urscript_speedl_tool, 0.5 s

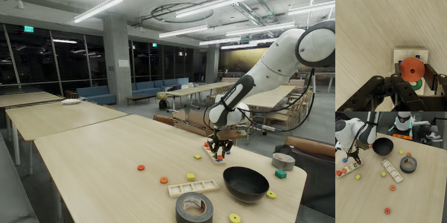R 276 472 790, 0 100 0, -99 0 -14, 36. Camera 508, 0 26 96, 100 1 0

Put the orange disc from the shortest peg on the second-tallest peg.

speedl(in_tool([-0.121, 0.000, -0.106, 0.00, 0.00, 0.00]), a=5)
rq_move(196)
